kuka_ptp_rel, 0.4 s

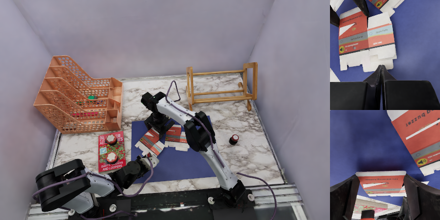R joints 38 142 125 -74 1 83, 352 14 26, 0 -1 -100, -71 -71 1, 78. L joints -64 88 11 51 -21 13, 206 61 24, 70 -58 -42, -71 -61 -36, 0. Camera -127 -18 934, 56 -2 -83, -7 -100 -2

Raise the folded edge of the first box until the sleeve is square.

R: PTP_REL {A1 0.60, A2 -0.42, A3 -0.53, A4 0.46, A5 -0.33, A6 1.00}
R: GRIP(73.1)
L: PTP_REL {A1 -0.20, A2 -4.40, A3 0.64, A4 -4.20, A5 0.13, A6 0.13}
